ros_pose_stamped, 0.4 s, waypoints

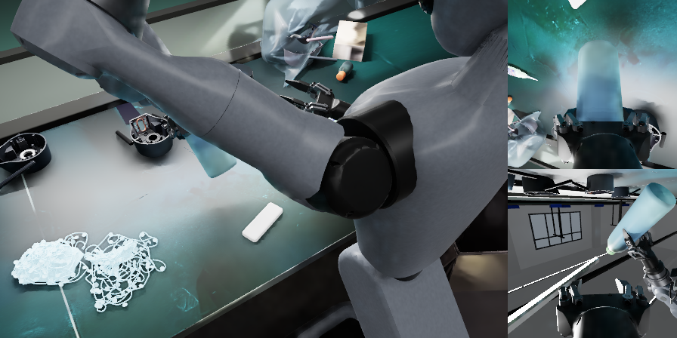R 421 -23 248, 70 66 27, -68 73 0, 66. L 491 186 169, 38 -39 -84, 16 92 -36, 80. Camera -267 507 849, 59 -38 -71, -54 -84 0
right_pose: {position: {x: 0.4208, y: -0.0229, z: 0.2479}, orientation: {x: -0.220, y: 0.560, z: 0.294, w: 0.742}}
right_gripper: {position: 0.0664}
left_pose: {position: {x: 0.4905, y: 0.1856, z: 0.1691}, orientation: {x: 0.040, y: 0.958, z: -0.195, w: 0.204}}
left_gripper: {position: 0.0804}

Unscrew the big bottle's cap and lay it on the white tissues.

right_pose: {position: {x: 0.4202, y: -0.0109, z: 0.2466}, orientation: {x: -0.224, y: 0.553, z: 0.301, w: 0.744}}
right_gripper: {position: 0.0661}
left_pose: {position: {x: 0.4925, y: 0.1863, z: 0.1712}, orientation: {x: 0.176, y: 0.942, z: -0.162, w: 0.235}}
left_gripper: {position: 0.0400}
